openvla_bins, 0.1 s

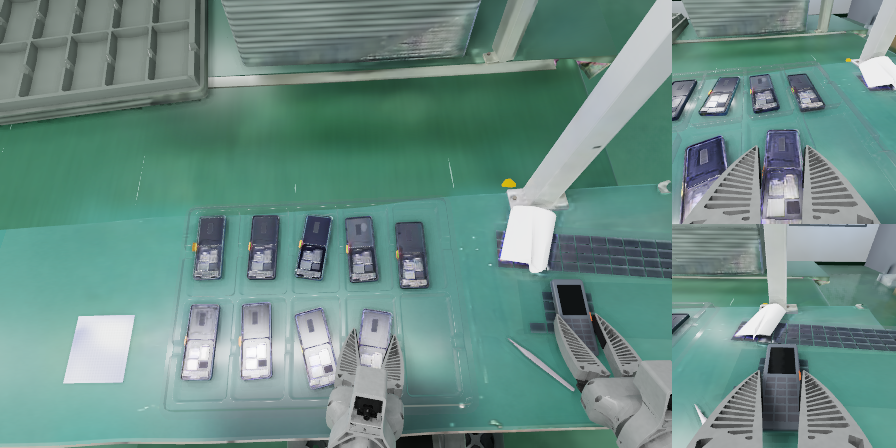R 397 164 676, 2 -53 85, 100 -3 -4, 51. L 61 193 678, 15 -43 89, 99 13 -11, 56. Camera 732, -5 -39 -92

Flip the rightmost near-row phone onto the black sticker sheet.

128 128 129 128 128 128 86 128 128 130 128 128 128 118
